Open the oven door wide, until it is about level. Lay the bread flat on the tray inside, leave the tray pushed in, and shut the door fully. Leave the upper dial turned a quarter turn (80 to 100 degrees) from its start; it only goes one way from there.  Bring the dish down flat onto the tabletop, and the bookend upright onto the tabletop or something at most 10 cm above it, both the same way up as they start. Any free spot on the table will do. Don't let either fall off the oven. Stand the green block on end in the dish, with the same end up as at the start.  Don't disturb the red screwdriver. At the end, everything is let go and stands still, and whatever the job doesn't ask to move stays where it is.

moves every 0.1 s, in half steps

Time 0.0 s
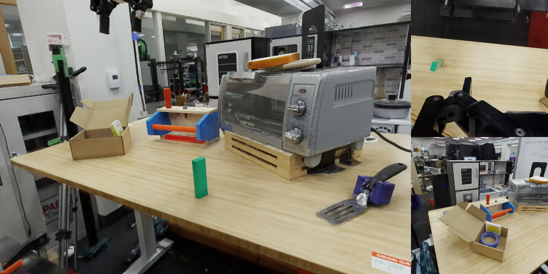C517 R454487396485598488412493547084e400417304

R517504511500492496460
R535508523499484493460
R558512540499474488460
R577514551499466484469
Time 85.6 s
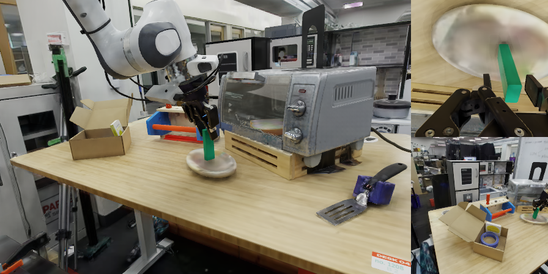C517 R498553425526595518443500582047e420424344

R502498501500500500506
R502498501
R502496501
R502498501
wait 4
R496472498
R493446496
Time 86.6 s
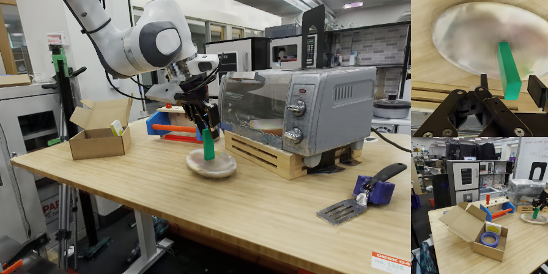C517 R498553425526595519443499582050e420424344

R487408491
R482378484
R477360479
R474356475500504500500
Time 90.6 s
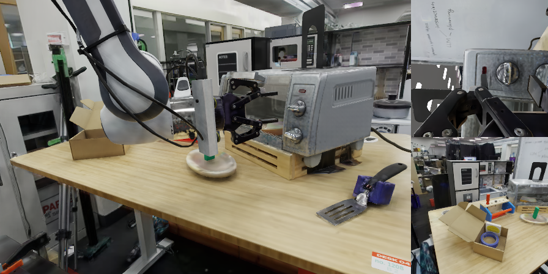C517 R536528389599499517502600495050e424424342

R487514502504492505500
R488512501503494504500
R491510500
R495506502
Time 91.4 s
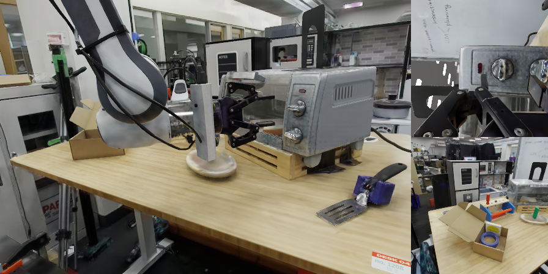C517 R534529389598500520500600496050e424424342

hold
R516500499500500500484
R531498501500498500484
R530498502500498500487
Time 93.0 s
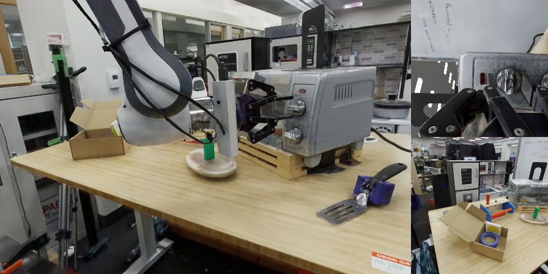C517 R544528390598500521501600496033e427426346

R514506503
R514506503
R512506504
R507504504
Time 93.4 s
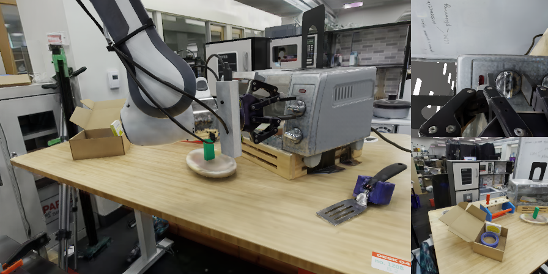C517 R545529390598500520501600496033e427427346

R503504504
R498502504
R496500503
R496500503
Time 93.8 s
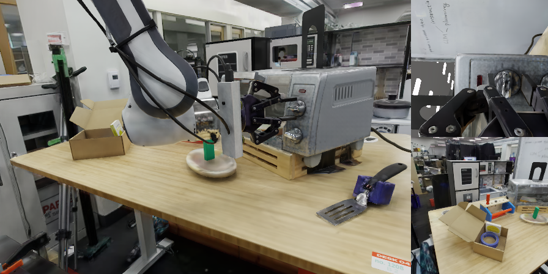C517 R546529390598500521500600496033e428427347

hold
hold
hold
hold
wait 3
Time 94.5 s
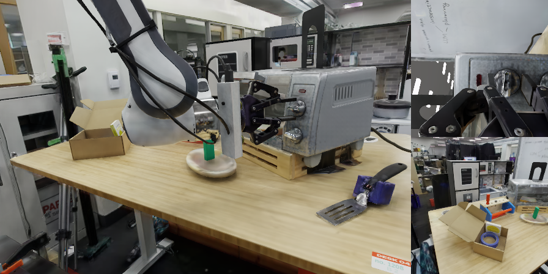C517 R545530390598501521500600496033e428427347

R498498499500500500466
R498498499500500500466
R498498499500500500469
R498498499500500500480
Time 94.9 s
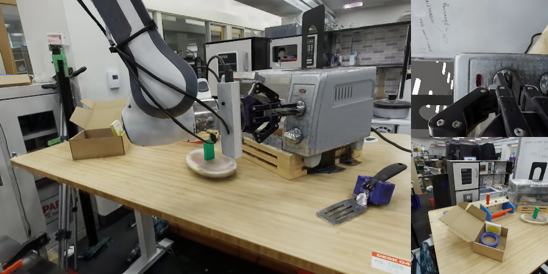C517 R545530390598501521500600496010e428427347

R500496500500502500490
R500496500500502500489
R500496500500500500489
R500496500
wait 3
R500496500
R500496500
R500496500
hold
R501496498509502505490
R499496497516504508490
R499498497530508516490
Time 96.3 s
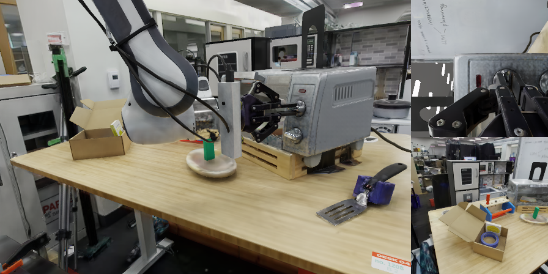C517 R545530390598503520497600500010e427427346

R499498497539510520490
R499498497544512523490
R499498497548514525490
R499498497549514523490
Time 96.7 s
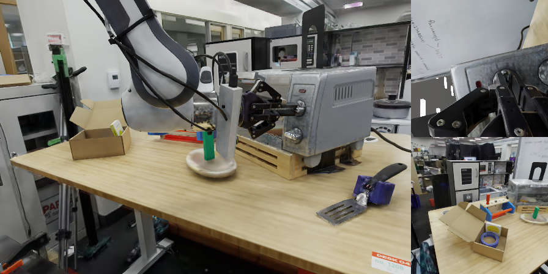C517 R545530390598511517486597521010e427425342

R499498497551514524490
R499498497551514524490
R499498497551516524490
R499498497551516524490
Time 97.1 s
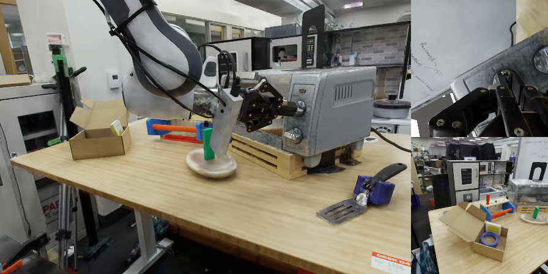C517 R545530390597520515476586544010e426424339

R500498496549516523490
R500496496549514523490
R500496496551514524490
R500496496551516524490
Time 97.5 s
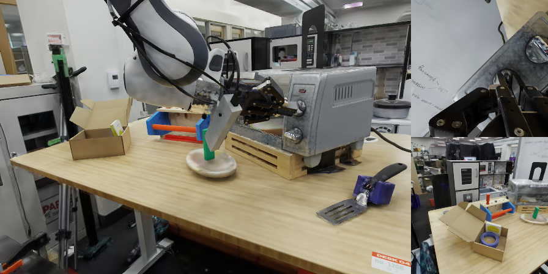C517 R545530391595527516469572562010e426423336

R500496496550516526490
R500496496548516525490
R500498496549516523490
R502498496549516523490
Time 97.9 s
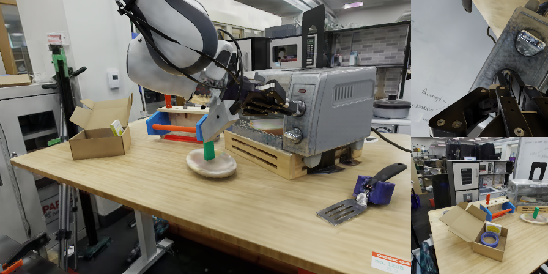C517 R545531391591537518465548581010e426422333

R502498496551516524490
R502498496551514524490
R503498495549514523490
R503498495542512520490
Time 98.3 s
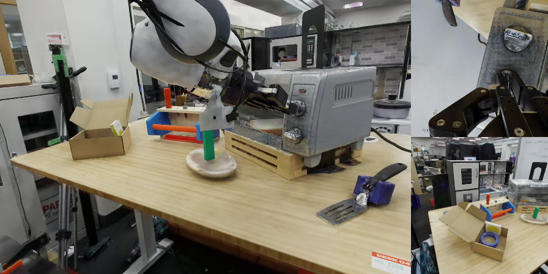C517 R545531391588543521466525590010e426422332

R503498495536510517490
R503498495524508510490
R503498495515506506490
R504498493508504502490
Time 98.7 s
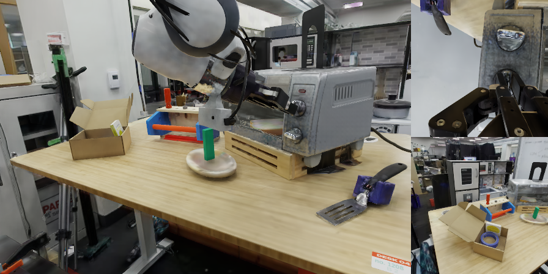C517 R545531391585547524468511594010e427422331

R504498493506502501490
R504498493
R504498493
R504498493
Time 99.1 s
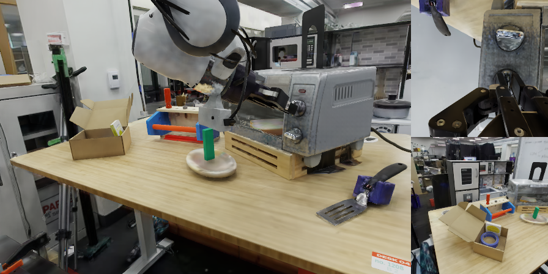C517 R545531391585547524468509594010e427422331

R504498493
R504498493
R504498493
R504498493
R504498493
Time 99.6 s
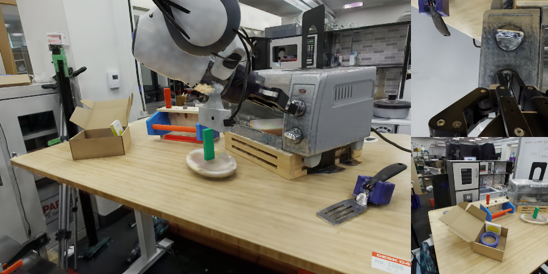C517 R545531391585547525468508594010e427422331

R504498493
R504498493
R504498493500502500534
R504498493498502499534
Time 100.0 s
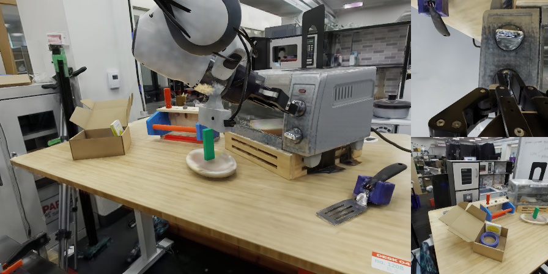C517 R545531391585547525468508594011e427422331

R503498495498502499533
R497506501498500499524
R492516507496498500514
R488520510495498502505
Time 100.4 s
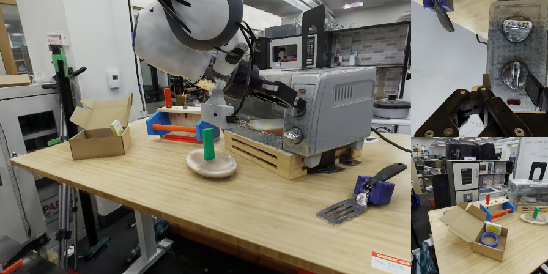C517 R546528389586545524469507595045e426421329

R490520511
R495516509
R499512506
R504508502
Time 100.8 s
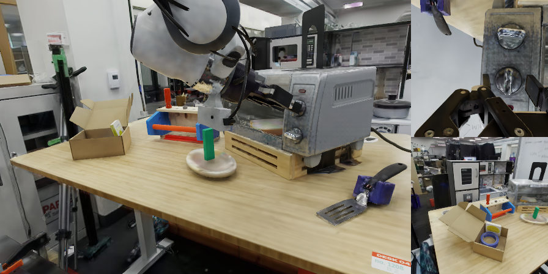C517 R544530390585546525468509594045e426421330

R506504501
R507500499
R507498499
R487484495
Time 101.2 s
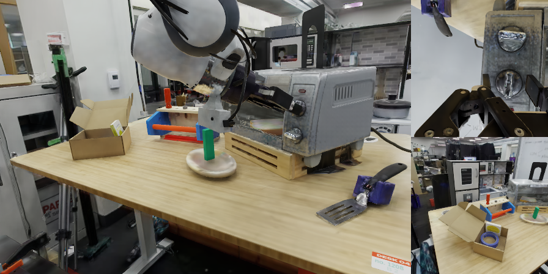C517 R545531390585546524468509594045e427421331

R467472490
R445454485
R425438479504500502500
R435406482505506512500
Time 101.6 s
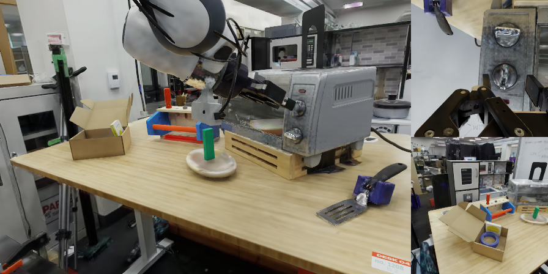C517 R541528390585547523469510595045e424420327

R451384490506512519500
R466400496506508519500
R482404504505508521500
R488428505504506518500
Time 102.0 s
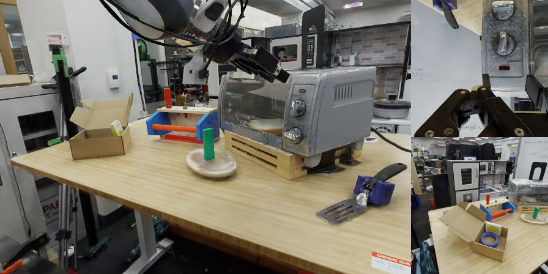C517 R538512390582555516477505597045e417418315

R496424516503508520500
R499432520502506517500
R518420539501508519500
R537410555501510519500
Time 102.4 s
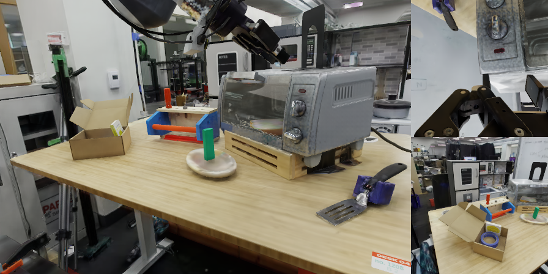C517 R539503393575565513482500598045e416417313

R547418570499510515500
R555434581497506510500
R561456582496506507500
R566470582495506504500
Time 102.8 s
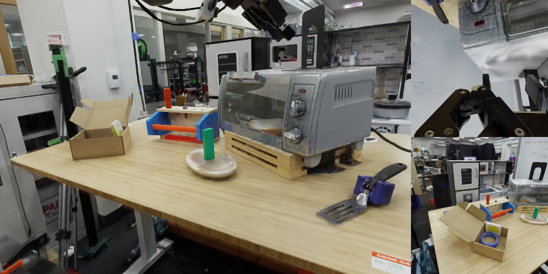C517 R545492404571570512485498599045e418418319

R570472582495506504500
R573470581495506504500
R572466578496506503500
R566466573495506502500
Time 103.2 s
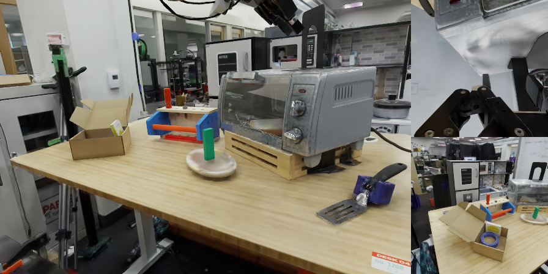C517 R554489414568572510487498599045e424421331

R559470565495506502500
R550476555495506502500
R540480544
R534482534
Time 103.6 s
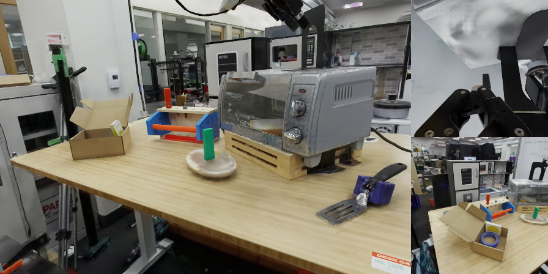C517 R559486421568573508489499599045e428424339

R529484526
R526484520
R525484517499504502500
R523486517
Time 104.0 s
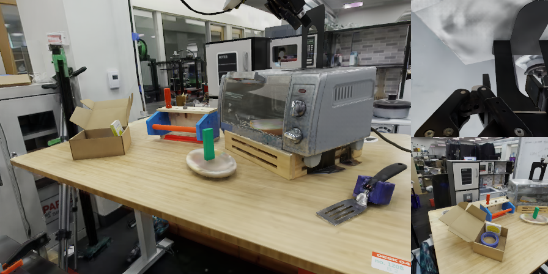C517 R562485425567573507489500599045e430426343

R523486517
R521488516
R519490510
R515492506
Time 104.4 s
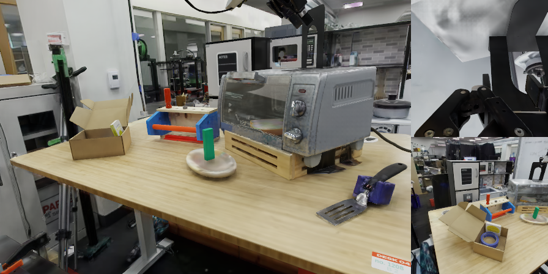C517 R563484427567574507490500599045e431428345

R512492502
R509492500
R507492499
R507494499
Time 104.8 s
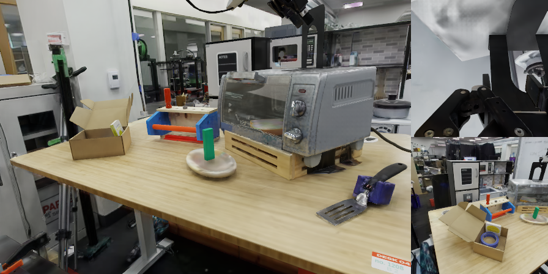C517 R564484427567574507490500600045e431428346

R507494499
R505496498
hold
hold
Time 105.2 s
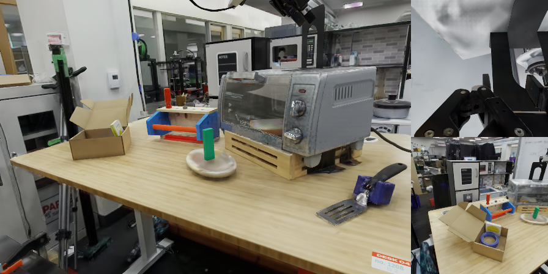C517 R565483427567574506491500600045e432428346

hold
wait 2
R512514502500498500509
R526526502500494500509
R538538504500494500506
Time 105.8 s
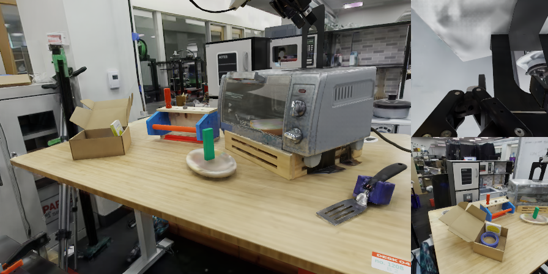C517 R566485427566575506490501600054e433429347

R546544506501494498500
R538532509
R536528512
R531522514
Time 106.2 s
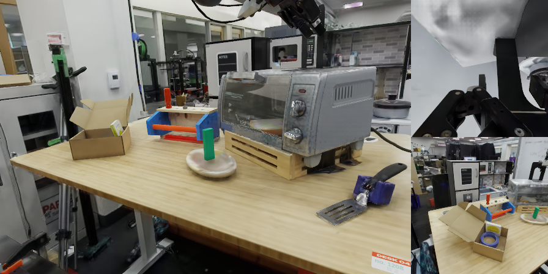C517 R571492427566575506489502599053e436432349

R528518515504496497500
R525512513504496497500
R523510512505496496500
R521508511503498495500
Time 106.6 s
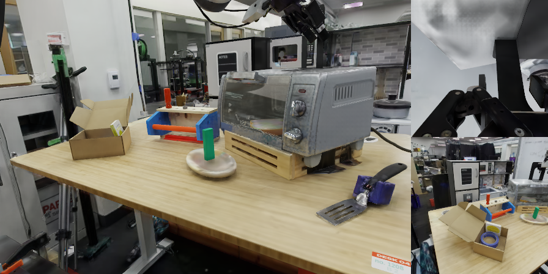C517 R574495427565575506489501599053e439434351

R519508510
R519510510
R519510510
R518506509505498496500
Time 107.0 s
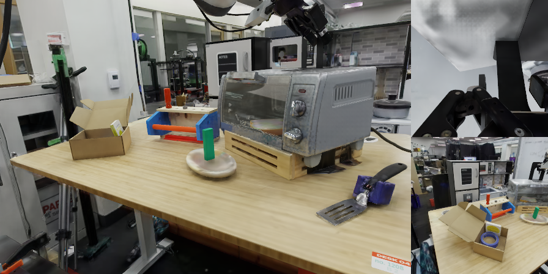C517 R575497427566575506489502599053e440435352

R514502507505498496500
R511496508
R507494508
R507494508
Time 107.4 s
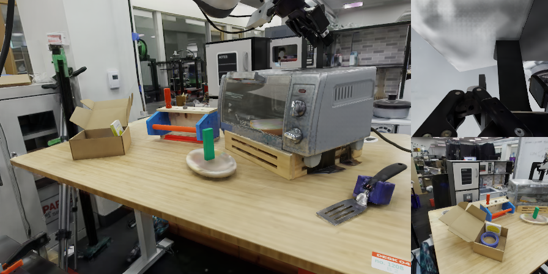C517 R577497428566575506489501599053e441436353

R505494507
R504498505
R503500504
hold
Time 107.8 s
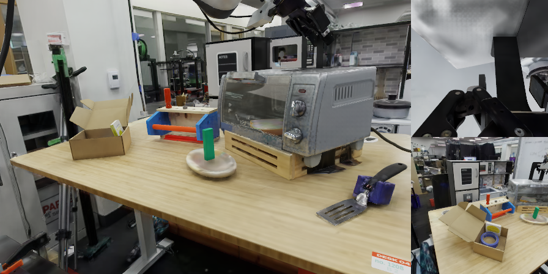C517 R577497429567574508488500599053e441436353

hold
hold
hold
hold
R499500497499500502460
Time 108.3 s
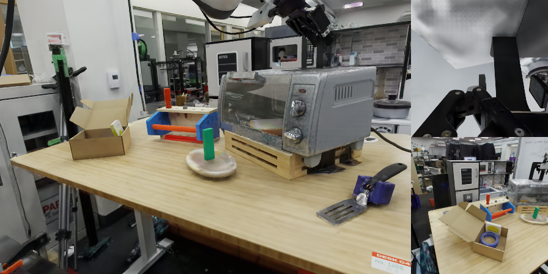C517 R577497429567574508488500599052e441436353

R498500499499500502460
R499500497499500502460
R498500499499500502460
R498500499499500502467
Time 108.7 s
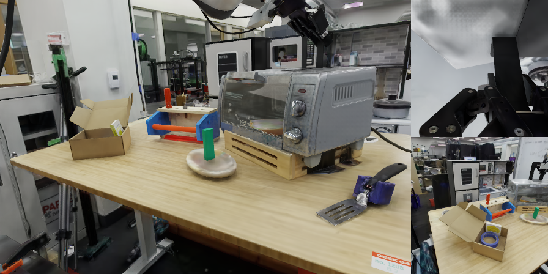C517 R577497429567574508488500599032e441436353

R498500499500500500467
R498500499500500500467
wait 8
R497474496
R496450495
R478440473500502500490
R462436451500506500490
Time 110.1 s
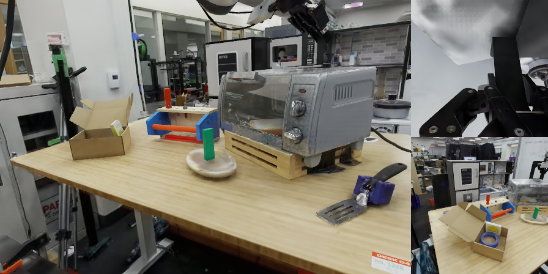C517 R577494428567574508488500599032e440436352

R454444442499506502490
R439464427497508501490
R431478416498510499490
R424490408498512499490
